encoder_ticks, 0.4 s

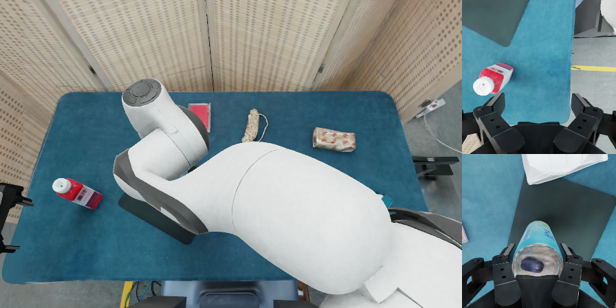R joints 28 22 15 -107 -5 129 100, 470 173 177, -2 2 -100, -99 17 2, 53. L joints 18 -40 19 -154 13 115 71, 269 460 298, 0 0 -100, -100 -1 0, 85. Camera 209 5 860, 40 1 -92, 3 -100 0
2362,2302,2223,826,1986,3518,3185,53,2248,1596,2261,301,2199,3353,2852,85

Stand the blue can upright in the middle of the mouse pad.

2422,2334,2231,811,1933,3561,3214,13,2248,1596,2261,301,2199,3353,2852,85
